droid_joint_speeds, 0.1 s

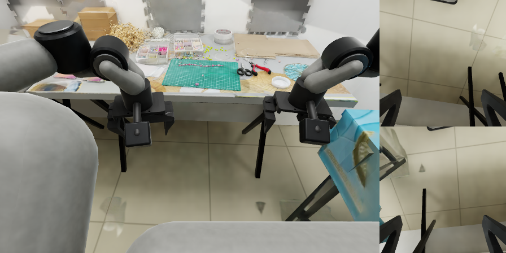R joints -31 79 -19 -139 -7 -39 -93, 376 -175 69, -1 1 -100, 17 99 1, 89. L joints -30 80 -17 -143 -7 -35 -94, 367 164 73, 1 1 -100, -16 99 1, 89. Torso joints 400. Base. Camera 66 61 404, 70 0 -72, 0 -100 1

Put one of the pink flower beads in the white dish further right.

[0.00, 0.00, 0.00, 0.00, 0.00, 0.00, 0.00, 0.01, 0.00, 0.00, 0.00, 0.00, 0.00, 0.00, 0.00, 0.01, 0.000, 0.050, -0.006, 0.00]
